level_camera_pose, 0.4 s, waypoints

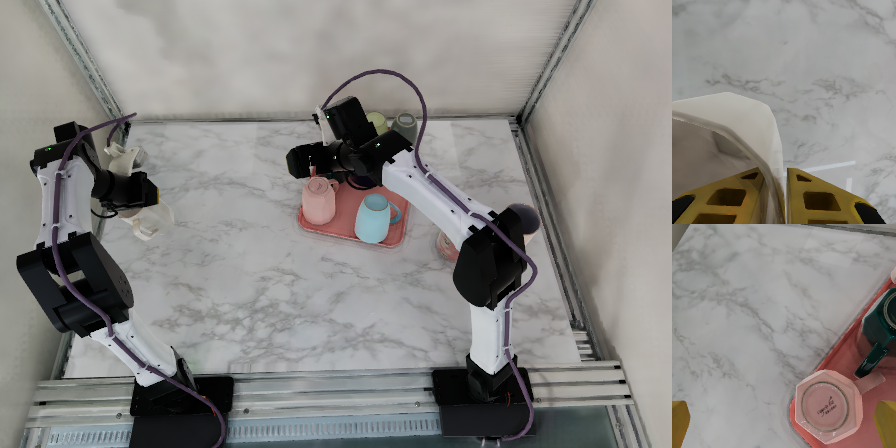R -37 742 586, -52 70 49, 83 29 47, 93. L -385 797 513, 30 90 32, 95 -31 0, 7. Camera 967, 1 87 50, 100 -1 0
R491685397448570549583529547093 L404699378530590532595469500007

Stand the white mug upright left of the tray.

R493703393478586546591501542093 L392708368507597524597499476000
